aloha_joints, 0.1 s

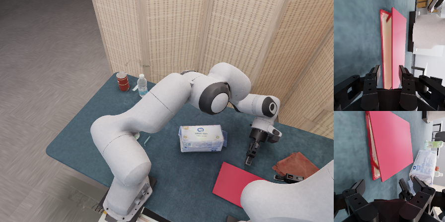R joints -25 20 -18 -149 48 110 51, 266 -320 58, 4 84 -54, 2 54 84, 85. L joints -25 63 -19 -73 -18 83 11, 322 -188 46, -88 4 -47, -47 2 88, 35. Camera -196 -14 892, 57 28 -77, 44 -90 0
[-0.437, 1.096, -0.340, -1.279, -0.311, 1.448, 0.193, 0.41, -0.443, 0.355, -0.306, -2.594, 0.846, 1.923, 0.891, 1.00]

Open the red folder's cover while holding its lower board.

[-0.434, 1.084, -0.341, -1.299, -0.313, 1.456, 0.195, 0.41, -0.440, 0.358, -0.303, -2.592, 0.846, 1.920, 0.890, 1.00]
